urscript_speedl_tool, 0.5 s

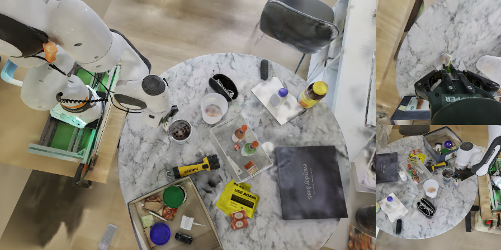R -101 1050 337, 0 100 0, 93 0 37, 19. Camera 1166, 0 96 29, 100 0 0

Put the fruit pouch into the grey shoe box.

speedl(in_tool([0.022, -0.004, -0.195, 0.00, 0.00, 0.00]), a=5)
rq_move(254)
